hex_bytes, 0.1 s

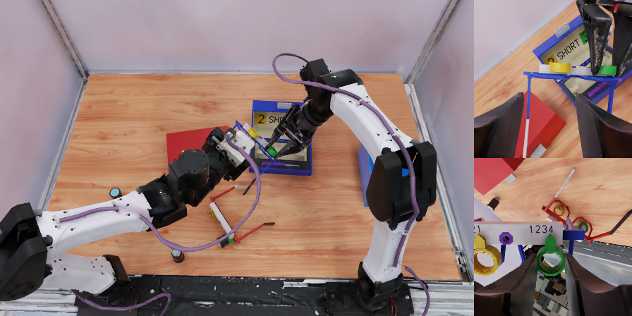R 81 760 500, -54 84 1, 72 46 -52, 29. L -15 699 474, 57 12 82, 74 37 -57, 53. Camera 942, -2 85 53, 100 2 0

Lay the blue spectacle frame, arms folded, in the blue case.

7DD7D27B18818046B8CE185287076A72C8756EBCED
